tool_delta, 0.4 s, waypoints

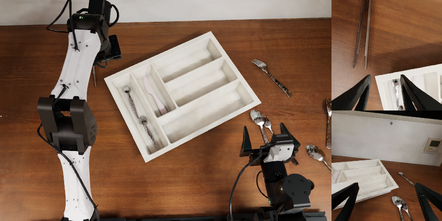R 266 698 224, -7 8 99, 99 -10 8, 94. L -191 769 492, -6 96 26, 96 -1 28, 49. Camera 894, 0 93 37, 100 0 0

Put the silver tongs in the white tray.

R500500500500500500500 L564425543495515519501
